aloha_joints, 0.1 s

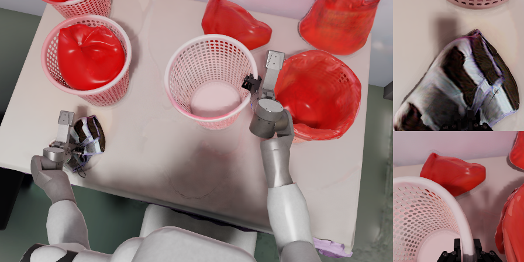R joints 25 2 -24 -75 36 43 -29, 611 -74 312, 73 14 -67, 4 -98 -17, 17. L joints 2 11 -33 -61 29 30 -34, 333 506 52, 42 10 -90, 7 -99 -8, 10. Camera 109 5 1355, 27 6 -96, 21 -98 0
[0.029, 0.184, -0.579, -1.070, 0.501, 0.515, -0.588, 0.14, 0.442, 0.034, -0.416, -1.308, 0.636, 0.759, -0.498, 0.25]

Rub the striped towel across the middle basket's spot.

[0.053, 0.166, -0.551, -1.094, 0.512, 0.517, -0.611, 0.00, 0.442, 0.034, -0.416, -1.308, 0.636, 0.759, -0.498, 0.00]
